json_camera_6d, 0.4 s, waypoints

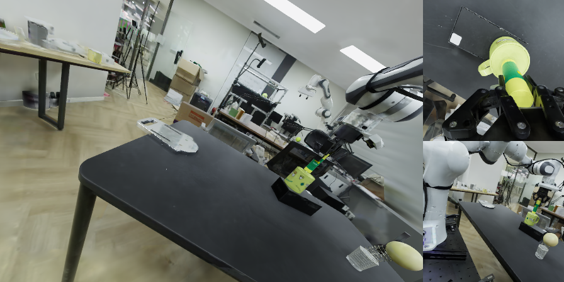R 485 81 605, -49 78 38, -78 -21 -58, 31. Camera 306, 48 -80 -36
{"arm": {"position": [0.485, 0.081, 0.605], "rotation": [0.377, 0.583, -0.719, -0.784, -0.213, -0.584], "gripper": 0.031}}

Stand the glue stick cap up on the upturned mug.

{"arm": {"position": [0.478, 0.088, 0.602], "rotation": [0.370, 0.584, -0.723, -0.792, -0.208, -0.573], "gripper": 0.000}}
